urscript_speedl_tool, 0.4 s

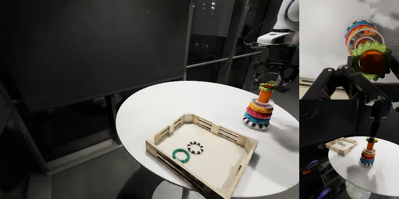R 480 255 550, 0 100 -1, 79 0 -61, 65. Camera 444, -2 47 88, 100 4 0

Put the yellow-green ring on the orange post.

speedl(in_tool([0.000, 0.001, 0.013, 0.00, 0.00, 0.00]), a=5)
rq_move(126)
